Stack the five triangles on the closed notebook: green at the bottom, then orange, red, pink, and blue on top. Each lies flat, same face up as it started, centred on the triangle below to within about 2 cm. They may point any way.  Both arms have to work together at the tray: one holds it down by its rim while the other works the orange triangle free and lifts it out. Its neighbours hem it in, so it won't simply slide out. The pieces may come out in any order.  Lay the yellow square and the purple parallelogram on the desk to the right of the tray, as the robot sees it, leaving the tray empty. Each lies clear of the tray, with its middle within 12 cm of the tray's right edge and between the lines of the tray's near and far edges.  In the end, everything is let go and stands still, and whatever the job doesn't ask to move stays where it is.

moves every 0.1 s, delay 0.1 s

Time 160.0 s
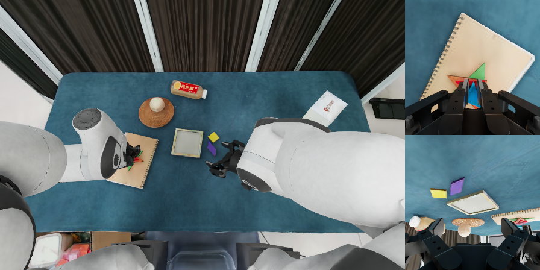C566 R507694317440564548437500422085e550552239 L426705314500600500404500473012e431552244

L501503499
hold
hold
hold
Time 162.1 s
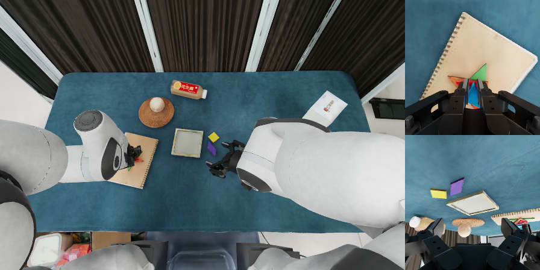C566 R507694317440564548437500422085e550552239 L426706314500600501404500472012e430553245

L499500499499500500521
L499500499499500500513
L499500499499500500505
hold
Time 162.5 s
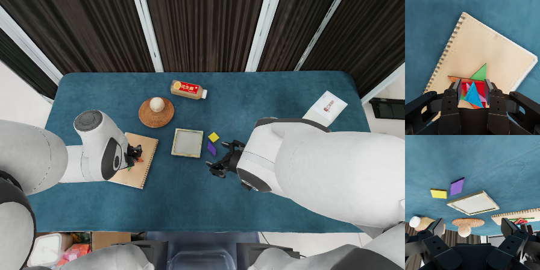C566 R507694317440564548437500422085e550552239 L426706314500600501404500472034e430553245

hold
hold
hold
hold
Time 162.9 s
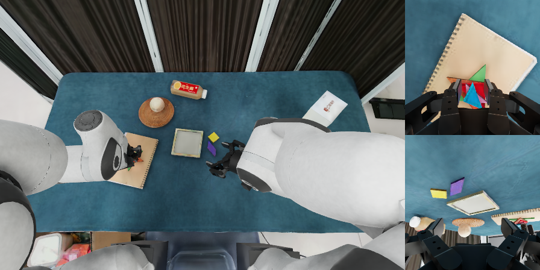C566 R507694317440564548437500422085e550552239 L426706313500600500404500472034e430553245

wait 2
L500489500
L501478499
L501455501500500500540
L502435503501500499540
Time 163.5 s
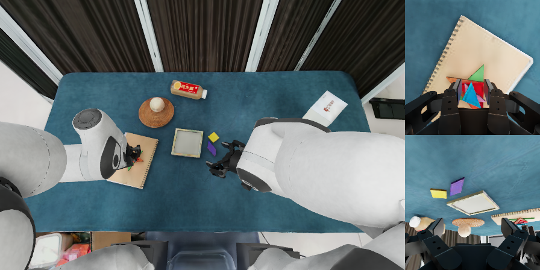C566 R507694317440564548437500422085e550552239 L426702313499600498404499472037e433552239

L503420503502500499540
L503412501503500499540
L503435499503501499532
L503462497503501499524
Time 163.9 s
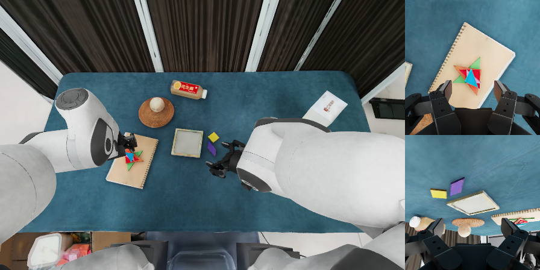C566 R507694317440564548437500422085e550552239 L425679314498600499404498471070e439550222

L504487497501501498515
L505502496500500497507
L505508497499500497500
L505508498499500497500
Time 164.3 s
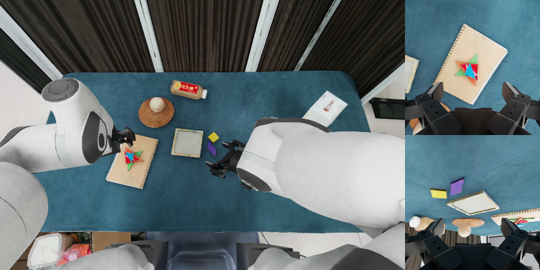C566 R507694317440564548437500422085e550552239 L425675313497600500404497471085e442551213

L504506499
L503504501
L502502502
L501501503
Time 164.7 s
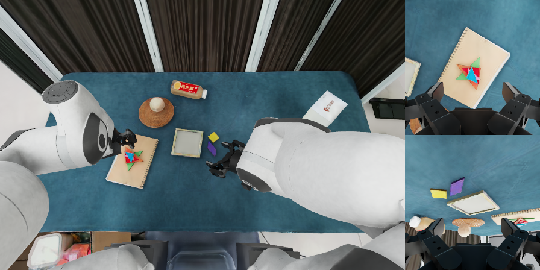C566 R507694317440564548437500422085e550552239 L426676312500600499404499471085e442550214

L500500503
L500499504
L500499504
L500499503
L500500502
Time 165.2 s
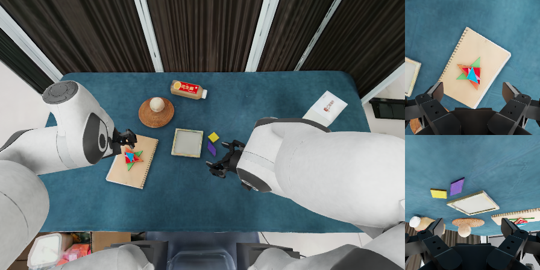C566 R507694317440564548437500422085e550552239 L426676313500600499404499471085e442550214

hold
hold
hold
hold
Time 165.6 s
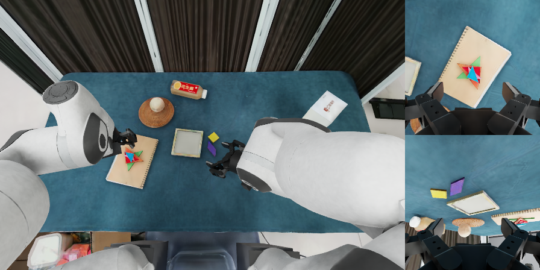C566 R507694317440564548437500422085e550552239 L426676313499600500404499472085e442550214

hold
hold
hold
hold
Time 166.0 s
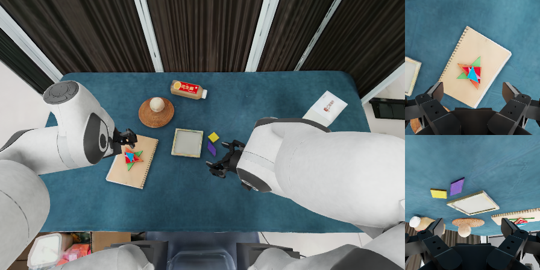C566 R507694317440564548437500422085e550552239 L426676313499600500404499472085e442550215

hold
hold
hold
hold
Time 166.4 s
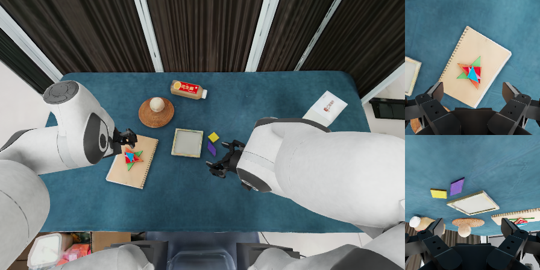C566 R507694317440564548437500422085e550552239 L426676313499600500404499472085e442550215

hold
hold
hold
hold
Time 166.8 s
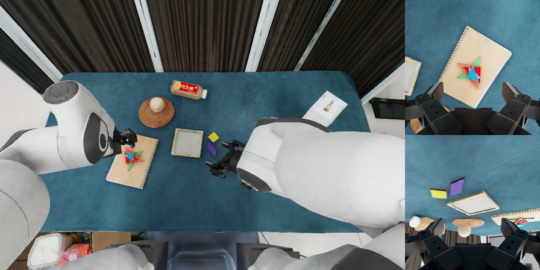C566 R507694317440564548437500422085e550552239 L426676313499600500404499472085e442550215

done
